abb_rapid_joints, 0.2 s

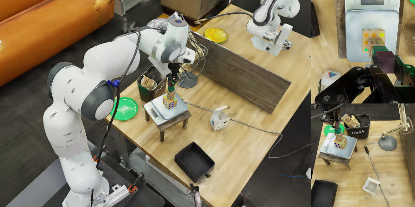R joints -24 4 22 -112 -1 115 17, 567 -20 345, -3 2 -100, 35 94 1, 25. Camera -133 -480 1295, 47 37 -80, 62 -78 0
MoveAbsJ [-24.3,4.5,22.1,-112.3,-0.6,115.3,17.2], vmax, fine, tool0;
g_MoveTo 25.1;

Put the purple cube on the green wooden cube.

MoveAbsJ [-24.1,3.9,22.1,-114.8,-1.6,118.8,17.3], vmax, fine, tool0;
g_MoveTo 0.3;
